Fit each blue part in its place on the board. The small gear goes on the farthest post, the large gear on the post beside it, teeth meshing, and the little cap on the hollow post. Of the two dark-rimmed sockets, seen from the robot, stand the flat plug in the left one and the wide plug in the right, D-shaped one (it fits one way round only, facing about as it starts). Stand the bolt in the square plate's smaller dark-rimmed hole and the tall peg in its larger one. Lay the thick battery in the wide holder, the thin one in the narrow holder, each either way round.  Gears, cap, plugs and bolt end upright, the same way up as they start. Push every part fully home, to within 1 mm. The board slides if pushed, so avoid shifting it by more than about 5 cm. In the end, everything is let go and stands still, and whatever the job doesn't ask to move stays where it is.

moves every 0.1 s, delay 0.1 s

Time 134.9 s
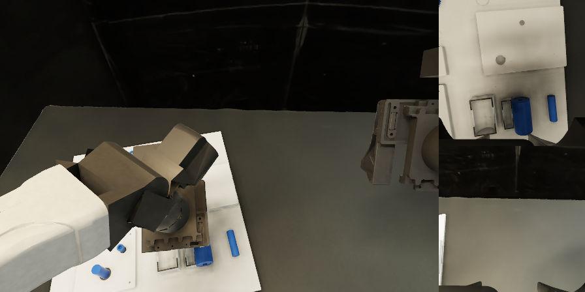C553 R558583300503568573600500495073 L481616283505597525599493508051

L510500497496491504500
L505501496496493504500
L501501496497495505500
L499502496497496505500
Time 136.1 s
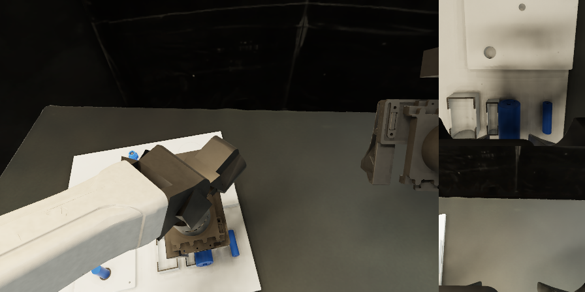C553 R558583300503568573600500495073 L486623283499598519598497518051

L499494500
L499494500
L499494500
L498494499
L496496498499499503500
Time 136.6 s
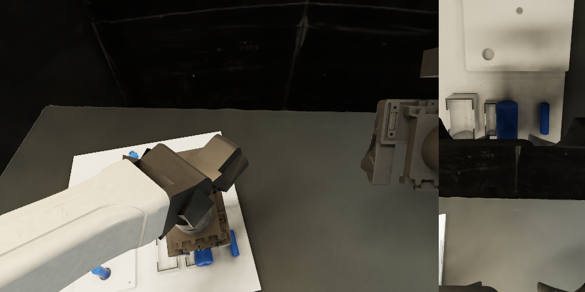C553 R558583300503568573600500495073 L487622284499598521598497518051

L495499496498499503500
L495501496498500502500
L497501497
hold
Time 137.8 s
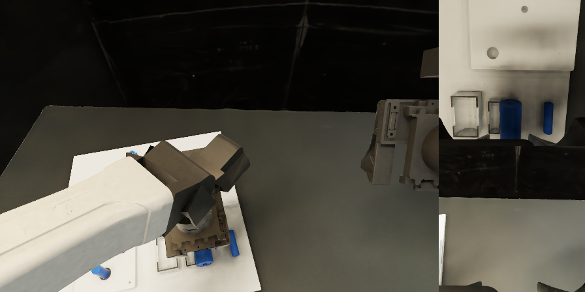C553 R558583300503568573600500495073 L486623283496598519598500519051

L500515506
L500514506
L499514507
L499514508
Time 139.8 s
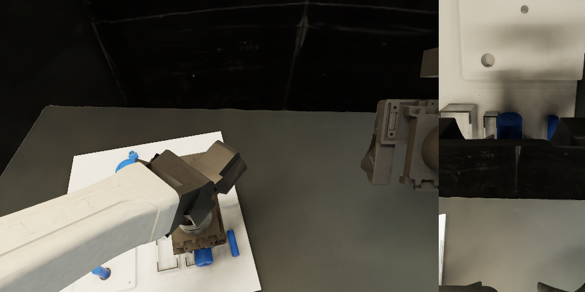C553 R558583300503568573600500495073 L486629285497598520598499518034

L500500499499499500492
L500500499499499500492
L500500499500499500492
L500492500
L500484501501500499490
L499474501
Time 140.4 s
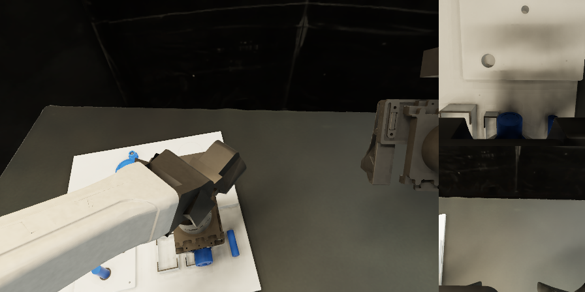C553 R558583300503568573600500495073 L486629285497598520598499518030

L497464501502500498490
L484462500502500498490
L472464498502500497490
L474471497502501497490
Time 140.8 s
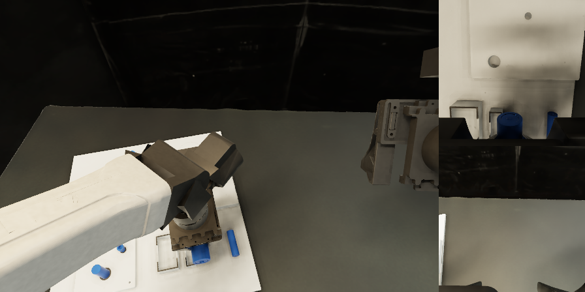C553 R558583300503568573600500495073 L484624286497598520598499520029

L473483494
L476493490498504500490
L476497489498505500490
L482493493500504499490
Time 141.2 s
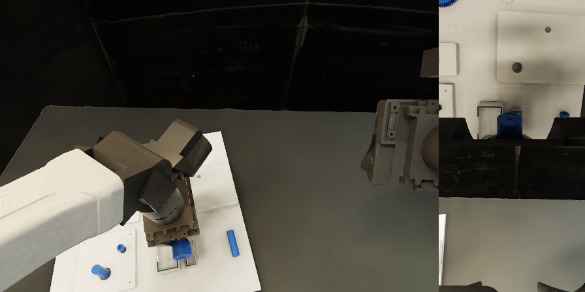C553 R558583300503568573600500495073 L475620286498598519598498521029

L487493495501504499490
L492494497502504498490
L493498497502503498490
L493499498502503498490
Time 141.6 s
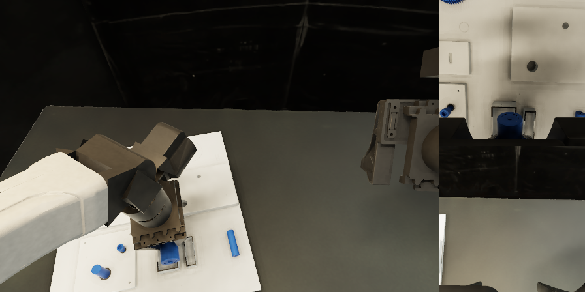C553 R558583300503568573600500495073 L470621284497599516598499520029

L496497502504503497490
L500495505505503497490
L502495505504502498490
L503495505504502498490
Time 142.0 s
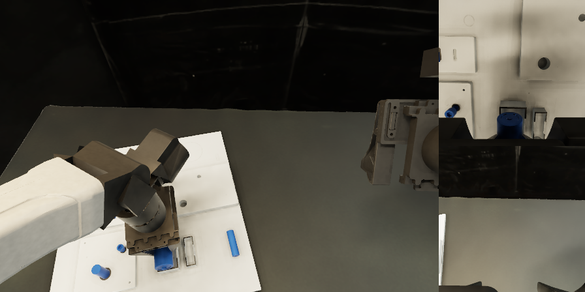C553 R558583300503568573600500495073 L468624283497599514598500520029

L503496504503502498490
L503496504503502498490
L503495504503502498490
L503495504503502498490
L502496504503502498490
L502496504503501499490
L502496503503501499490
L501496502
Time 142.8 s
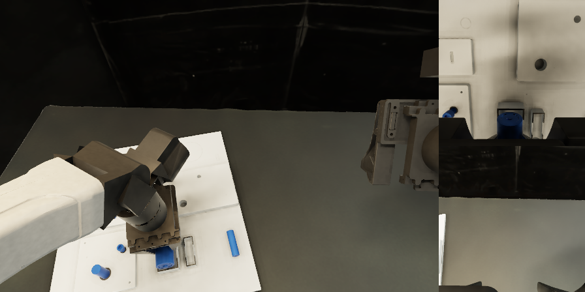C553 R558583300503568573600500495073 L469624284498599515598499518029

L501496501
L500497500
hold
hold
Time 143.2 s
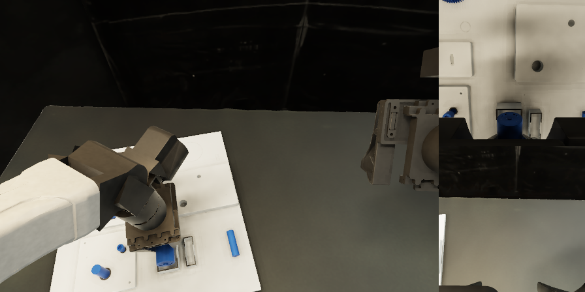C553 R558583300503568573600500495073 L469622284499598517598498518029

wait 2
L500502499
L500503498499499500490
L500504499
L500504499498499501490
L501504500
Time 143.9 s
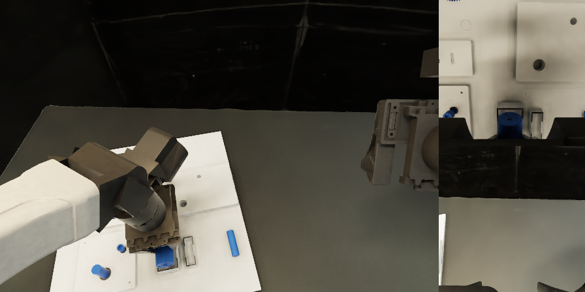C553 R558583300503568573600500495073 L469623284499599517598498518029

L501504500
L500504500
L500504500
L501504500
L501504500
L501504500
L500504500
L500503500
hold
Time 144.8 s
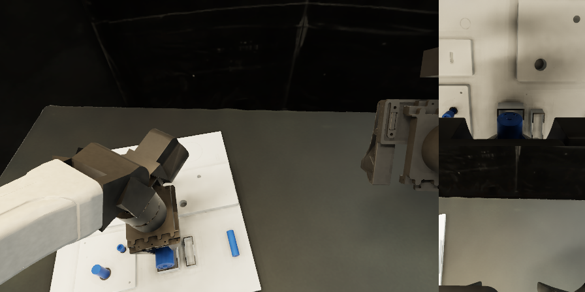C553 R558583300503568573600500495073 L469624284498599516598499518029

hold
hold
hold
L501499502
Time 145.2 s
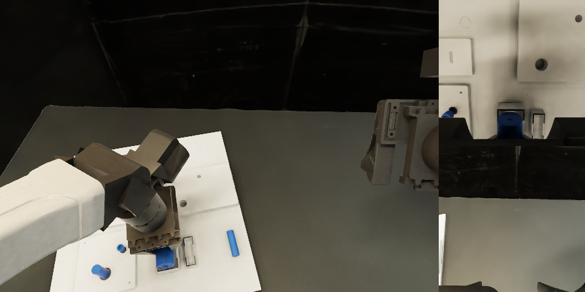C553 R558583300503568573600500495073 L469624284498599515598499519029

L500499504501499499490
L500499504
L501498504
L501499504
L501500504
L500501503500500500490
L500502503
L500503503
L500502503500500500490
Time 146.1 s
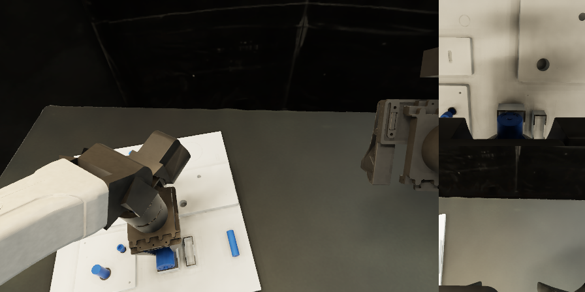C553 R558583300503568573600500495073 L469625283497599514598500519029

L500501503
L500501503
L500500503
L500499503
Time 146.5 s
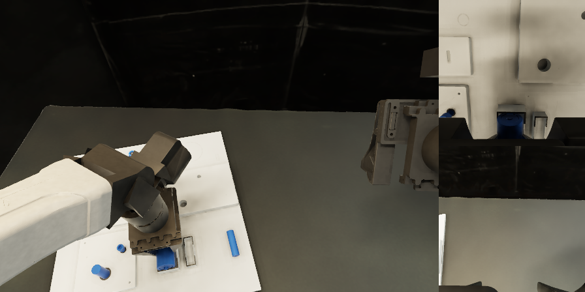C553 R558583300503568573600500495073 L469626284497599514598500519029

L500499503
L500499503
L500499503
L500499503
L500499503
L500499502
L500499502
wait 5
L500500499502500500490
L501500499504501501490
L501500498506501501490
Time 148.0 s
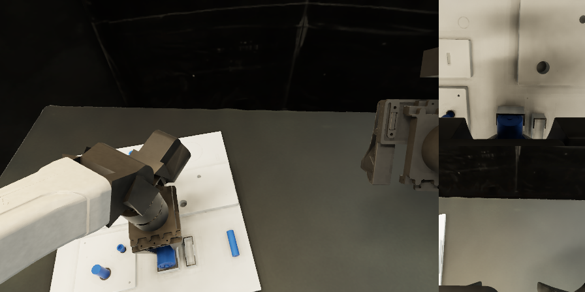C553 R558583300503568573600500495073 L469626284497599514598500519029

L501501498507502501490
L500501498507502501490
L500499498506501501490
L499502498505501501490
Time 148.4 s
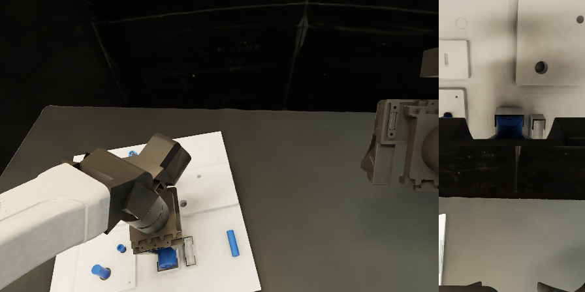C553 R558583300503568573600500495073 L469627284498599517598499519029

L499504498504501501490
L499507498504501501490
L499508498503501501490
L500506498503501501490
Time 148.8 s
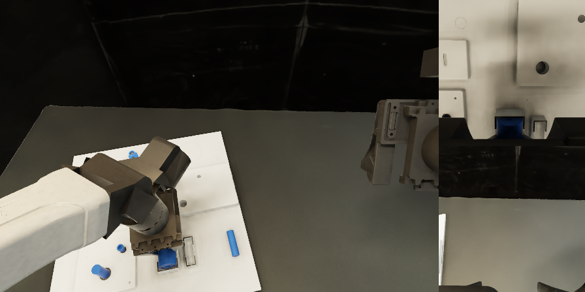C553 R558583300503568573600500495073 L469628284498598518598498518029

L500504498503501502490
L500504498503500502490
L500505498503500501490
L500504499503501501490
L500505498503501501490
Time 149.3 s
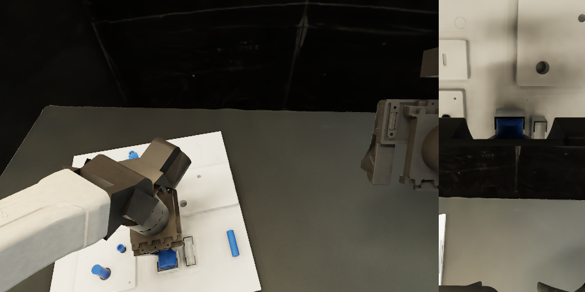C553 R558583300503568573600500495073 L469628284498598519598498518029

L500504499
L499504499
L499505499
L500505498
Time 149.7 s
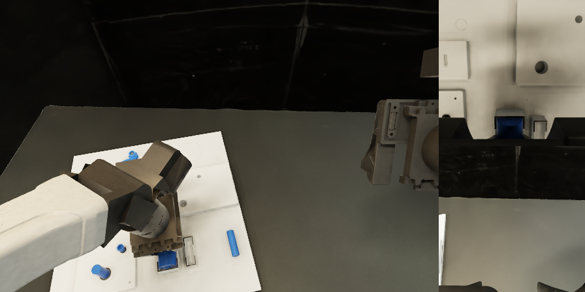C553 R558583300503568573600500495073 L469628284498598521598498518029

L500505499
L499504499
L500504499
L499503499499500501515
L499501499499500501515
L499501498499500501513
L494502496498500503500
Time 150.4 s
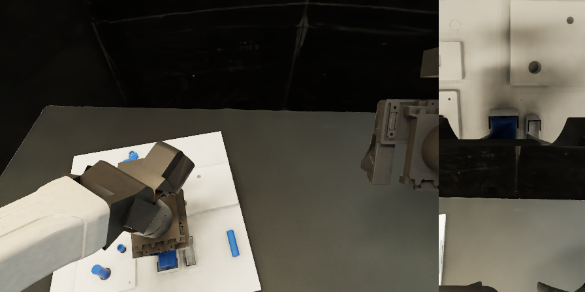C553 R558583300503568573600500495073 L471628285499597523598496517045

L494495497499500502500
L495489498500500500500
L495486498
L496482498
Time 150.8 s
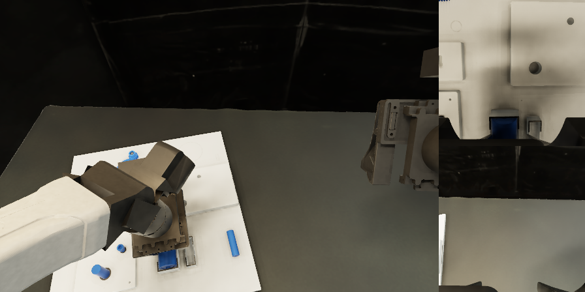C553 R558583300503568573600500495073 L470628285499597523598497517044

L495474497
L495466496
L508464497
L520467496498499501500
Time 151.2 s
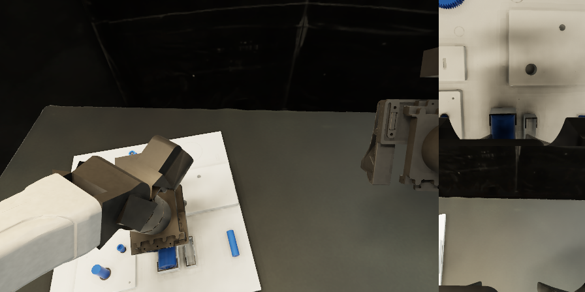C553 R558583300503568573600500495073 L471623286500597526598495517044

L530478494496498502495
L535490490493498503495
L528500489491497505500
L526504489491496505500
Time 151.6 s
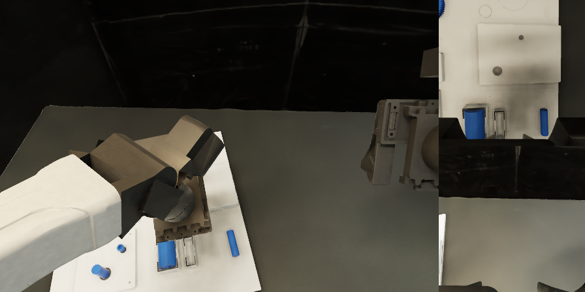C553 R558583300503568573600500495073 L484616288504596529598491516037

L526503491492495505500
L522502493493496505500
L519504494494496505500
L513506493494496505500
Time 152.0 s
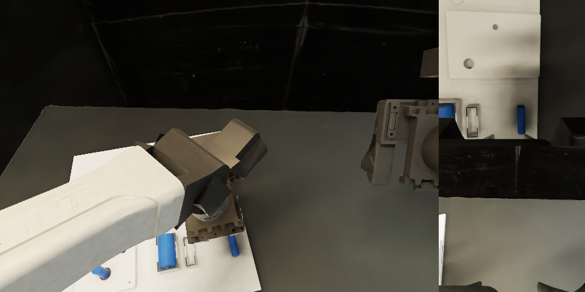C553 R558583300503568573600500495073 L495618288504597526598492517039

L510507493494497505500
L505505493494498505500
L501506493495498505500
L498507493495498505500
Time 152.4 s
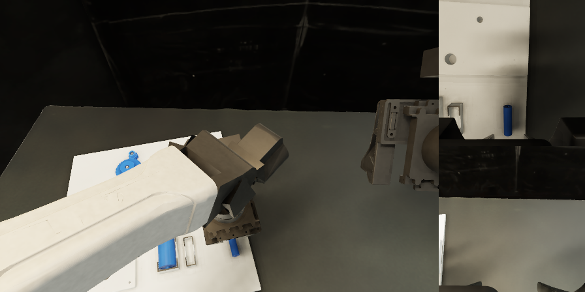C553 R558583300503568573600500495073 L501620288503597525598492519039

L497508493495499506500
L497509494495499506500
L498509495495499505500
L498506496496499504500
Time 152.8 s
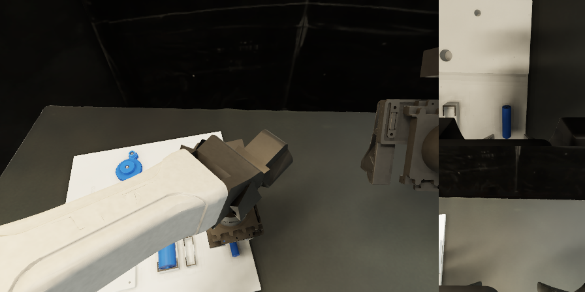C553 R558583300503568573600500495073 L502623287501597523598495521039

L497504497496500504500
L497504497497500504500
L497503497497500504500
L498501497497500503500
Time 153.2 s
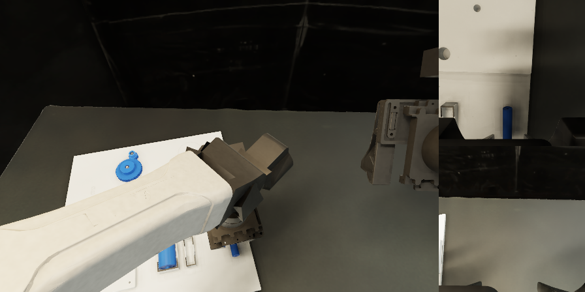C553 R558583300503568573600500495073 L502625287499598521598496521039

L498501497497500503500
L497500497497500503500
L497500497497500503500
L498500497497500503500
L497500496497500503500
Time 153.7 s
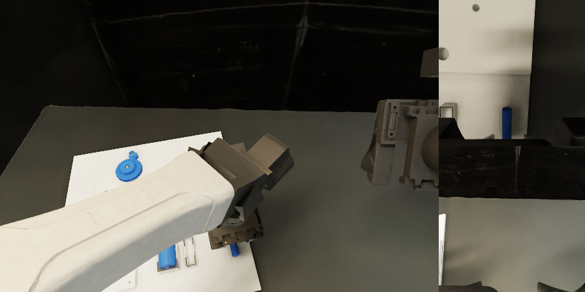C553 R558583300503568573600500495073 L502625287499598521598496521039

L496500495497500503500
L495500495498500503500
L496500496
L498500498
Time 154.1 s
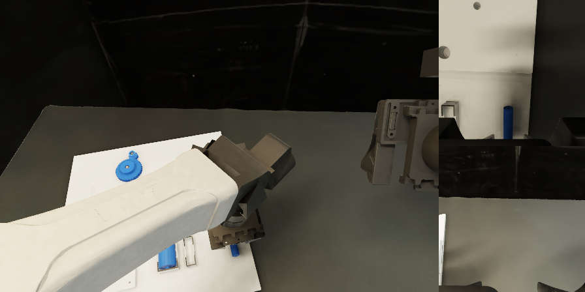C553 R558583300503568573600500495073 L501625286497598519598499521039

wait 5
L500504503
L500507504
L500508504
L500510505
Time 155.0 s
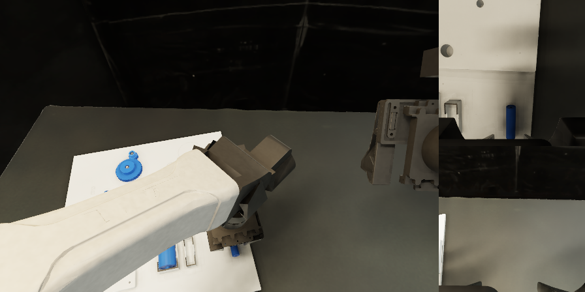C553 R558583300503568573600500495073 L501626286495598519598500521039

L500511507
L500512508
L500512507
L500512506
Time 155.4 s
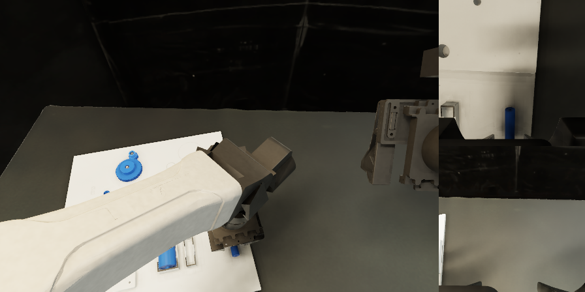C553 R558583300503568573600500495073 L501627286495598519598501521039

L498512506
L497511505
L497510504
L496509504
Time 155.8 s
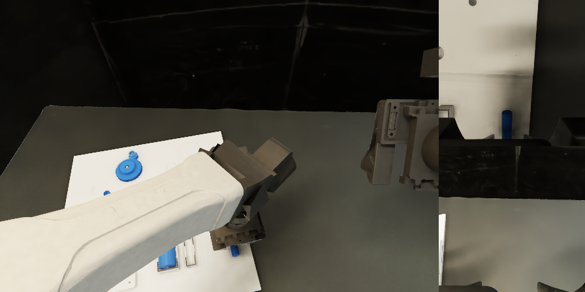C553 R558583300503568573600500495073 L502628287496598519598500521039

L496509503
L496508503
L496508503
L496507503
L497504503
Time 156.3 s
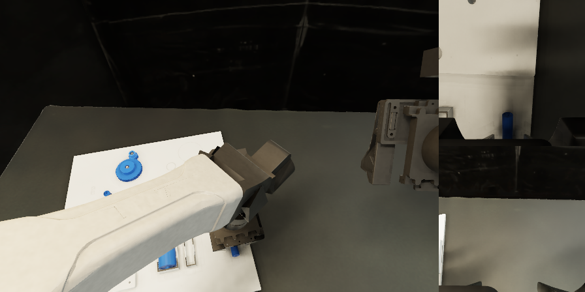C553 R558583300503568573600500495073 L502630287496598519598500521039

L499502502
hold
hold
hold
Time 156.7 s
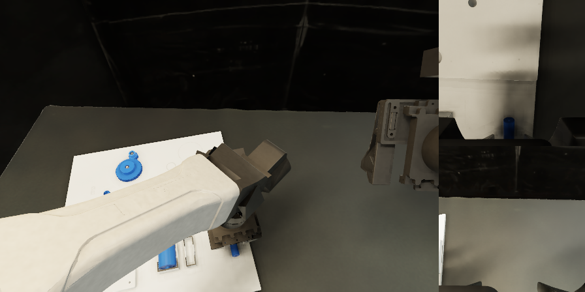C553 R558583300503568573600500495073 L501631288496598520598499521039

hold
L500500499499500500468
L500500499499500500468
L500500499499500500482
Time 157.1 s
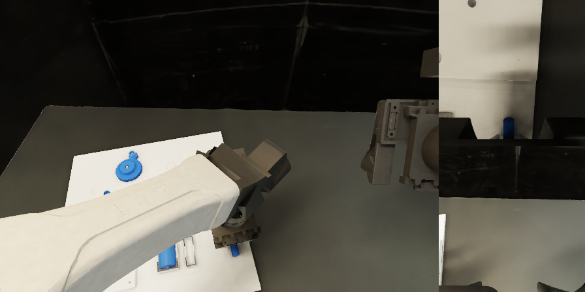C553 R558583300503568573600500495073 L501631288496598520598499521018

L500499499499500500495
L500499499499500499495
L500500499499500500495
L501490500500500499490
L501481501501500498490
